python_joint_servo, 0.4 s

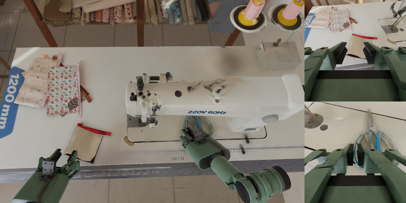R joints 155 -91 -80 -80 4 102 -2, 792 -182 19, 63 17 -76, 27 -96 0, 8. L joints 22 78 -53 -105 -24 108 -54, 727 220 91, 73 -13 -67, -16 -99 0, 38. Torso joints 321. Camera 586 -9 793, 40 -6 -92, -7 -100 4
right.servo_j([2.710, -1.585, -1.401, -1.397, 0.074, 1.787, -0.033])
right.gripper.move(0.008)
left.servo_j([0.392, 1.359, -0.919, -1.840, -0.419, 1.893, -0.949])
left.gripper.move(0.038)
torso.move(0.321)

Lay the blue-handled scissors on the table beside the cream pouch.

right.servo_j([2.714, -1.572, -1.385, -1.477, 0.128, 1.882, -0.081])
right.gripper.move(0.000)
left.servo_j([0.397, 1.357, -0.922, -1.839, -0.422, 1.887, -0.946])
left.gripper.move(0.040)
